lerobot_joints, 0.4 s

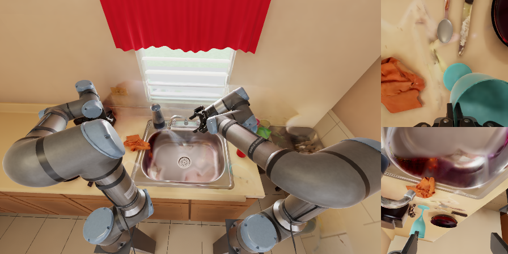R joints -67 -94 -110 -48 139 -258, 469 -37 288, -11 77 -63, -95 -26 -15, 87. L joints -57 -96 -103 -68 94 207, 505 501 193, 0 9 -100, -10 99 9, 6. Camera -101 -46 911, 67 2 -74, 4 -100 1
{"right_j1.pos": -67.1, "right_j2.pos": -94.5, "right_j3.pos": -109.8, "right_j4.pos": -48.1, "right_j5.pos": 138.9, "right_j6.pos": -258.4, "right_grip.pos": 100, "left_j1.pos": -57.1, "left_j2.pos": -96.2, "left_j3.pos": -103.2, "left_j4.pos": -67.7, "left_j5.pos": 94.0, "left_j6.pos": 207.2, "left_grip.pos": 6}

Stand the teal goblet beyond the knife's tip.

{"right_j1.pos": -67.1, "right_j2.pos": -94.5, "right_j3.pos": -109.8, "right_j4.pos": -48.1, "right_j5.pos": 138.9, "right_j6.pos": -258.4, "right_grip.pos": 100, "left_j1.pos": -57.4, "left_j2.pos": -97.4, "left_j3.pos": -105.6, "left_j4.pos": -63.6, "left_j5.pos": 94.9, "left_j6.pos": 207.3, "left_grip.pos": 33}
